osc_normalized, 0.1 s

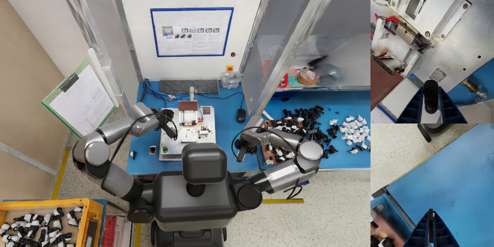R 268 -321 94, -6 -9 -99, 52 85 -11, 6. L 422 106 255, 44 -33 -83, -41 76 -51, 21. Camera -161 46 1213, 50 -3 -87, -5 -100 0

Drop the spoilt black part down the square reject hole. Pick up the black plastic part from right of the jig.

[0.000, 0.000, 0.000, 0.000, 0.000, 0.000, 1.00, 0.046, 0.109, -0.017, -0.131, -0.001, 0.134, 1.00]
